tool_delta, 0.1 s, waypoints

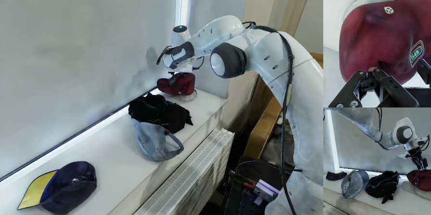R 104 513 1118, 5 91 40, -99 0 13, 57. Camera 661, 0 55 83, 100 0 0

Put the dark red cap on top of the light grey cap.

R517515440499500499501
